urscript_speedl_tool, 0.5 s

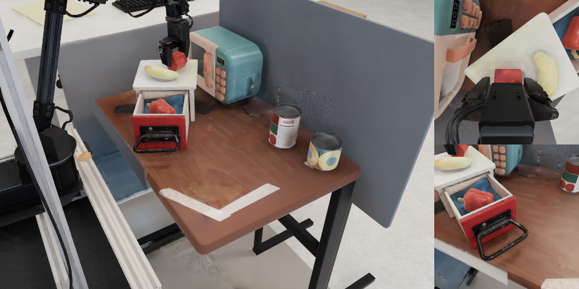R -101 380 897, 0 100 0, -57 -1 -82, 55. Camera 510, 0 59 81, 100 -1 0

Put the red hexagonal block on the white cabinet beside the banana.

speedl(in_tool([-0.002, -0.003, -0.124, 0.00, 0.00, 0.00]), a=5)
rq_move(2)
